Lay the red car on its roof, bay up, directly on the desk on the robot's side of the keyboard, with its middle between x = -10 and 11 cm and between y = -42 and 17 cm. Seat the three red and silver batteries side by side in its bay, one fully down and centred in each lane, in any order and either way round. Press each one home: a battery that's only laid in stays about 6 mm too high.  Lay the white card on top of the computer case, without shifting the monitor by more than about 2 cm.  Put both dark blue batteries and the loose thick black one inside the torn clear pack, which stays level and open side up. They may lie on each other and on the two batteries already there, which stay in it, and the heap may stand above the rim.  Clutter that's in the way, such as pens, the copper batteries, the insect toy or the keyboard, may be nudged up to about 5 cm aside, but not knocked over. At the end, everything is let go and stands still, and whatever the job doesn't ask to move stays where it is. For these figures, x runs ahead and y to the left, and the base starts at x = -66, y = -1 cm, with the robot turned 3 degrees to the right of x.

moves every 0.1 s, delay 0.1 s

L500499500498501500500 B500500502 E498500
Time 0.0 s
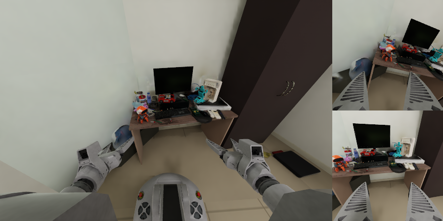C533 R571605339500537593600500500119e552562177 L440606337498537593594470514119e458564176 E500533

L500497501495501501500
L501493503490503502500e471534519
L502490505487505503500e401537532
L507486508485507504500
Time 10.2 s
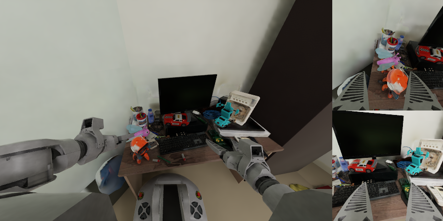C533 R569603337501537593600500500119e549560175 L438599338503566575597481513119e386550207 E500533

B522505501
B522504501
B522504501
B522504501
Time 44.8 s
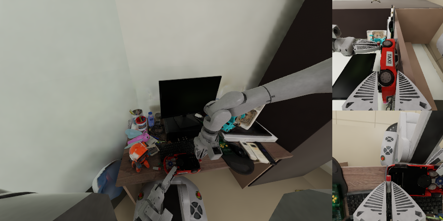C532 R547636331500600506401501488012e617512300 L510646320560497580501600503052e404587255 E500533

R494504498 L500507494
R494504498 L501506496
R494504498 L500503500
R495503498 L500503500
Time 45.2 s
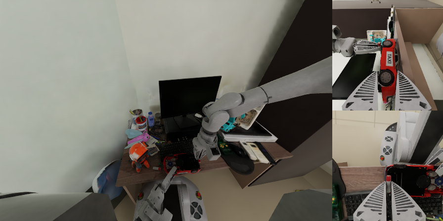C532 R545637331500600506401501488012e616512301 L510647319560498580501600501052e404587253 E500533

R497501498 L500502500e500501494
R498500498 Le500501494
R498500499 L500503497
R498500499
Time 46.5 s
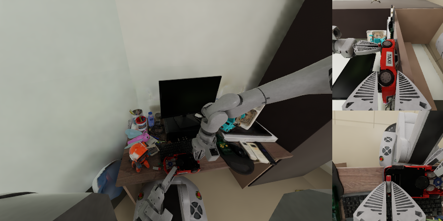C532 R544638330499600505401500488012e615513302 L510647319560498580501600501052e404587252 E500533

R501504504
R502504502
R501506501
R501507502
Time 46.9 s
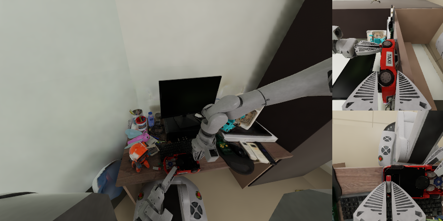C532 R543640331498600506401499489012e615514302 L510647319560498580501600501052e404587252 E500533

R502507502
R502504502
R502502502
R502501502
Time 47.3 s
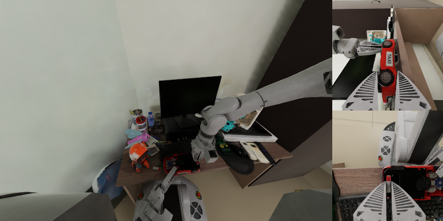C532 R544641331498600506401499489012e615515302 L510647319560498580501600501052e404587252 E500533

R502501502
R502501502
R502501502
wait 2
R500500501500500499514
R500500501501500499505
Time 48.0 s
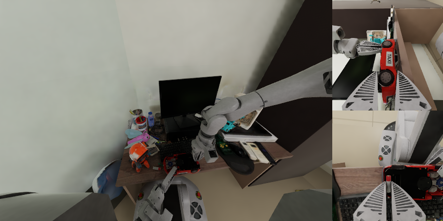C532 R544641332499600506401500489012e615515302 L510647319560498580501600501052e404587252 E500533

R501497499499500500500
R501495499
R500495499497500499500
R499497499496500499500
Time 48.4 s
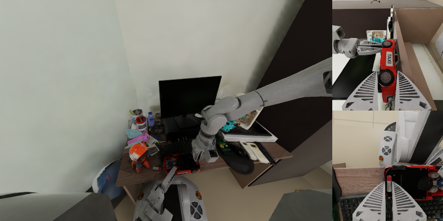C532 R544641331499600504401500489017e615514303 L510647319560498580501600501052e404587252 E500533

R499498500497499499483
R499499499499499500484
R499499499
hold
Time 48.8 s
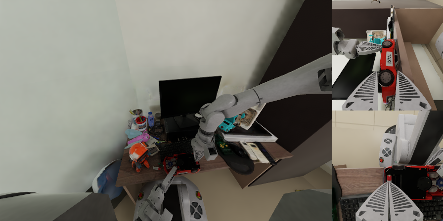C532 R544640331500600502401500489000e613514304 L510647319560499580501600501052e404587252 E500533

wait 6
R499502501
R499504501
R499504501
R500504500
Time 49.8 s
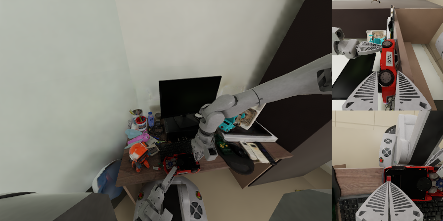C532 R544641331500600502401500488000e613514304 L510647319560499580501600501052e404587252 E500533

R500505501
R500505501
R500505500
R500505500
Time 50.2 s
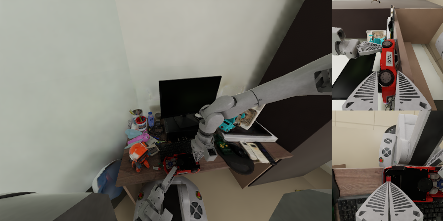C532 R544642331500600502401500488000e613515305 L510647319560499580501600501052e404587252 E500533

R500505500
R501504500
R501504500
R501504500
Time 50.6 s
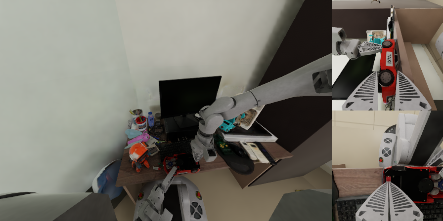C532 R544643331500600502401500488000e613515305 L510647319560499580501600501052e404587252 E500533

R501505500
R500500500
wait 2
R501499500
R501498499
R501498499
hold
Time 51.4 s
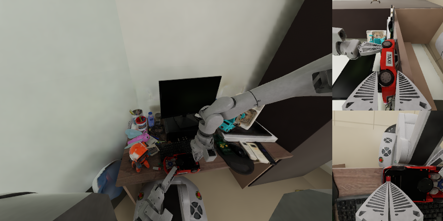C532 R543643331499600502401500488000e613515305 L510647319560499580501600501052e404587252 E500533

hold
hold
hold
hold
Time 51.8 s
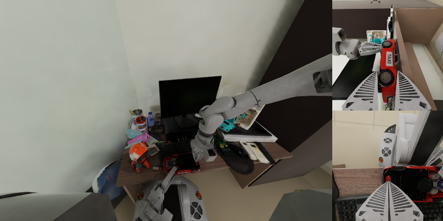C532 R544643331500600502401500488000e613514305 L510647319560499580501600501052e404587252 E500533

hold
R500494500500497500500
R499488500501494501500
R491482500501489501500
R484480501502485502500
R472487501503482502529
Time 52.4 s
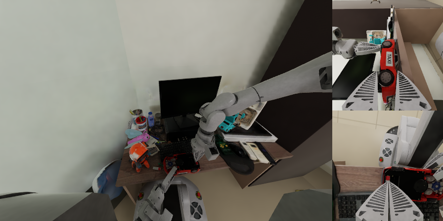C532 R541636331498600503403499475000e612512306 L510647319560499580501600501052e404587252 E500533

R465495499503481502529
R477501497501488501521
R477503494500488501500
R468502496501483502500
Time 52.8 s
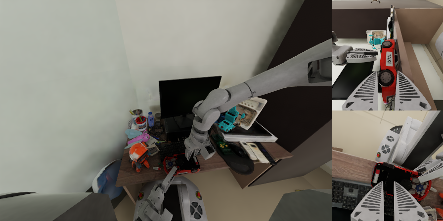C532 R531635331495600505410498457028e606510311 L510647319560499580501600501052e404587252 E500533

R476502496501488502500
R477503495501488501500e485507512
R468502496501483502500
R477503495500488501500
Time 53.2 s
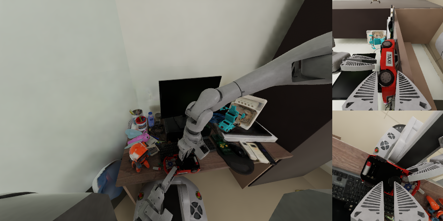C532 R519635330492599506420497440028e599511316 L510647319560499580501600501052e404587252 E500533

R477503495501488501500
R468502496502483502500
R476502495501488501500
R476503494500488501500
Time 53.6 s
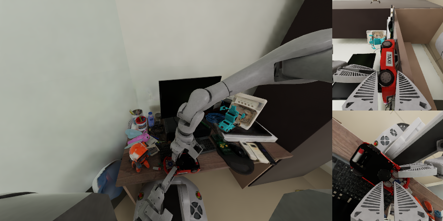C532 R510635328489599507432497427028e591512320 L510647319560499580501600501052e404587252 E500533

R468502495501484502500
R477502496501488501500
R477503495501487501500
R468502495501483502500e476511509
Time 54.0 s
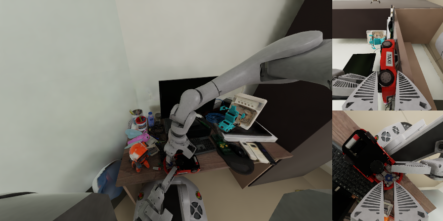C532 R500635328486599507446498416028e583513323 L510647319560499580501600501052e404587252 E500533

R477502494500488501500e482511507
R479506493500488501500
R472507496501485502500
R478506495501488501500
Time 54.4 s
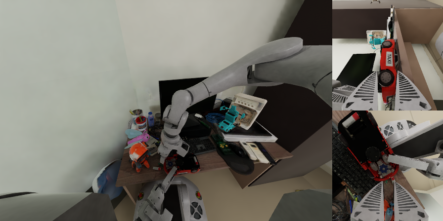C532 R489636327483598505463498407028e576516325 L510647319560499580501600501052e404587252 E500533

R487512495500490500500
R489516496500490501500
R490516496500491501500
R491513496500493501500
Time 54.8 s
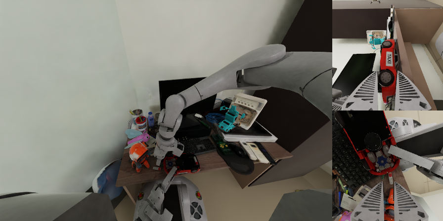C532 R485641326481598504475499403028e571519327 L510647319560499580501600501052e404587252 E500533

R494511496500494500500
R496510496500495500500
R497509497500496500500
R499508498500497500500
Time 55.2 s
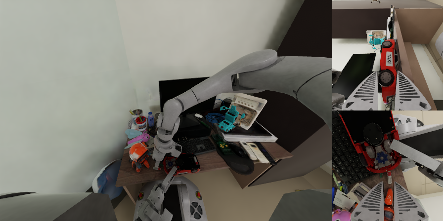C532 R482644326480598504482500402028e569521327 L510647319560499580501600501052e404587252 E500533

R499508498500497500500
R499508497499497500500
R498508497499497500500
R500507498
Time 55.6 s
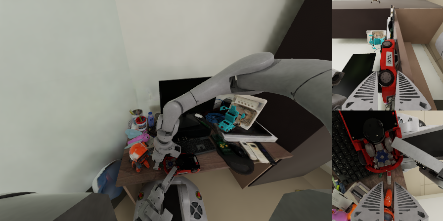C532 R481646326479598503485500401028e568523327 L510647319560499580501600501052e404587252 E500533

R501505498
R501503498
R501503498
R501503498
R501503498
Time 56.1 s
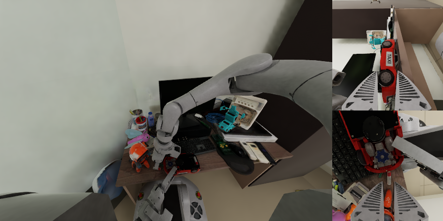C532 R482646325480598503486500401028e568523327 L510647319560499580501600501052e404587252 E500533

R500502499
hold
hold
hold
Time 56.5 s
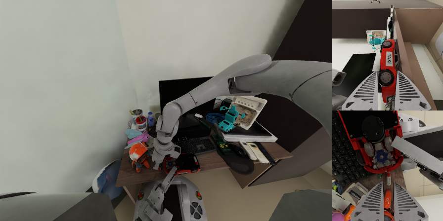C532 R481647325480598503486500401028e568524327 L510647319560499580501600501052e404587252 E500533

R500502500500499500492
R500504500500499500492
R500506499500500500495
R499504500
R498504501
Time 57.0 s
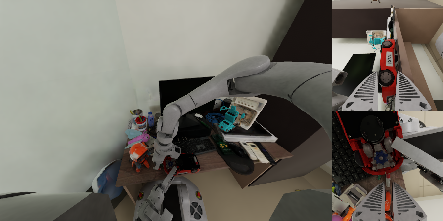C532 R482649324480598502487500401020e567525327 L510647319560499580501600501052e404587252 E500533

R497505502
R497506501
R497503502
R498503502
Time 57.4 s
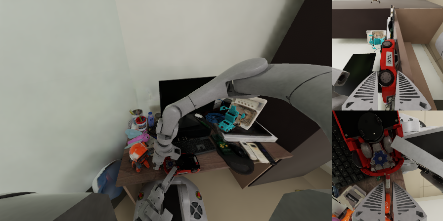C532 R482650324480598502487500401020e567526327 L510647319560499580501600501052e404587252 E500533

R497505502
R497506501
R497503501
R497503501
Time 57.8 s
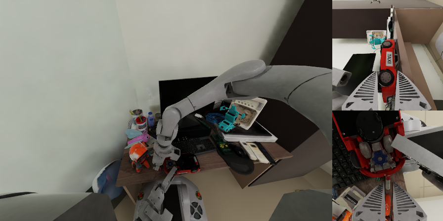C532 R482652324480598502487500401020e566527327 L510647319560499580501600501052e404587252 E500533

R497505502
R497504502
R497504501
R496504501
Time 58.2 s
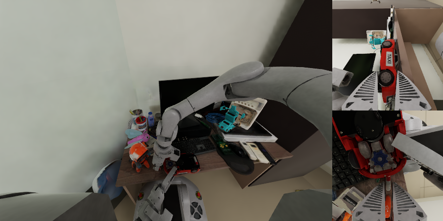C532 R481654325480598503487500401020e566528327 L510647319560499580501600501052e404587252 E500533

R497504500
R497504500
R497504501
R497503501
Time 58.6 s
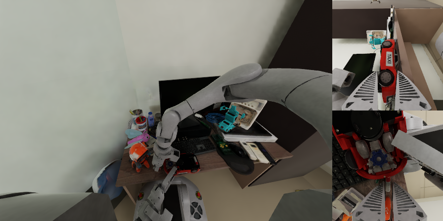C532 R481655325480598503487500401020e566529327 L510647319560499580501600501052e404587252 E500533

R497501501
R497500501
R498500501
R498500500
R498500500
hold
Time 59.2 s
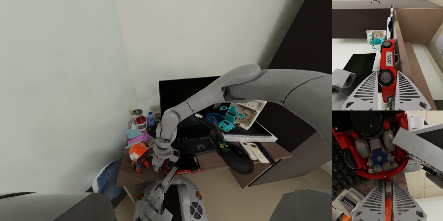C532 R481656325480598503487500401020e566530326 L510647319560499580501600501052e404587252 E500533

hold
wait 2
R500500500500500501480
R500500500500500501480
R500500500500500500489
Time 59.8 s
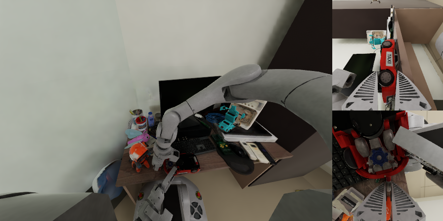C532 R480656325479598503487500401012e566530326 L510647319560499580501600501052e404587252 E500533

R500500500500500500489
R500500500500500500489
R500494500
R500488500
R499473502
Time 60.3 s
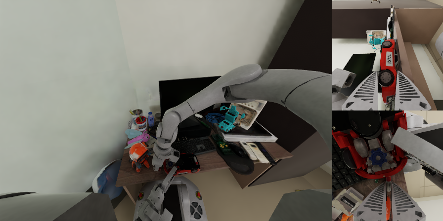C532 R480654324479598502487499401012e566528327 L510647319560499580501600501052e404587252 E500533

R499462504
R503459507501502500490
R507461508502505500490
R517471509502511500490
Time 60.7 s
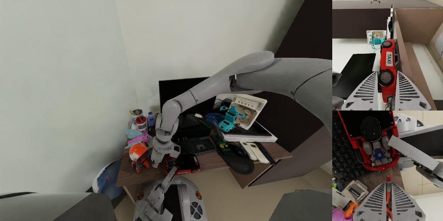C532 R481640324479598503484499401012e570520327 L510647319560499580501600501052e404587252 E500533

R525480509501515500490
R528486509501518500490
R530488509501519500490
R531491508501520501490e536501489
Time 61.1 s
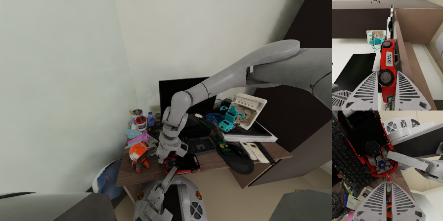C532 R492635326481598508461500408012e581516324 L510647319560499580501600501052e404587252 E500533

R531493507501520501490e537505487
R532498504501520501490
R533500503500520500490
R533500503500520501490
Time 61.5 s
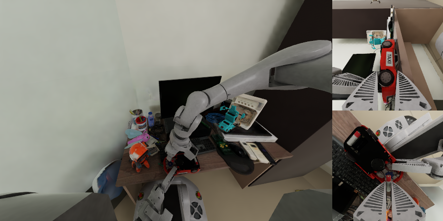C532 R505634328484598514438500422012e594517319 L510647319560499580501600501052e404587252 E500533

R532499504501520501490
R533498504501520500490
R533498505501520500490
R533499505501520501490
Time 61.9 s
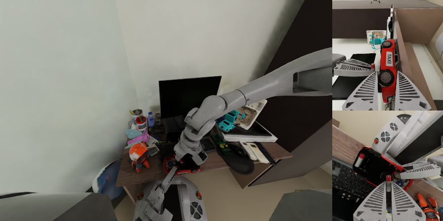C532 R518634329488598518419501441012e606520311 L510647319560499580501600501052e404587252 E500533

R533499504500520501490
R531499504500519501490
R526500504501517500490
R518500504501513500490
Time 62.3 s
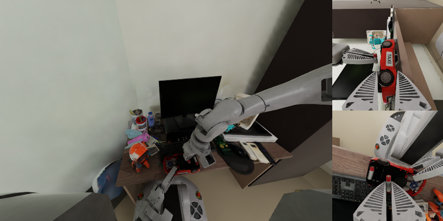C532 R530634330492597521407500464012e615522302 L510647319560499580501600501052e404587252 E500533

R515502502500511500490
R515503500500510500490
R513503500500509500490
R510502501500507500490e503494496
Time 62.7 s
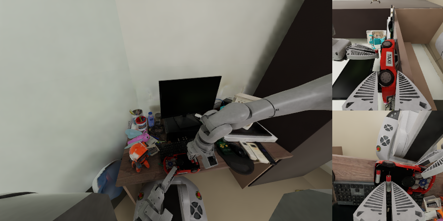C532 R535635331495597522403500477012e619523298 L510647319560499580501600501052e404587252 E500533

R509502501500506500490e501491499
R503497505501503500490
R502498504501503500490
R504500502500504500490
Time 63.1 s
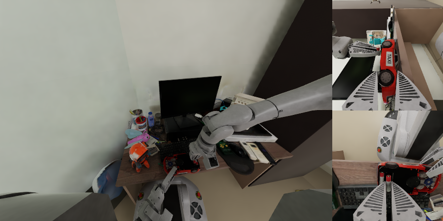C532 R538636331496597523402500482012e619522297 L510647319560499580501600501052e404587252 E500533

R506501501500504500490
R507501500500504500490e501493499
R506501500500504500490e500491501
R501497505
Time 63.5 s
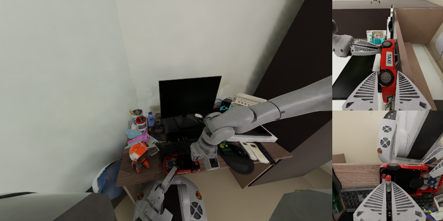C532 R540637330497597523401500488012e620521296 L510647319560499580501600501052e404587252 E500533

R499497503
hold
hold
hold
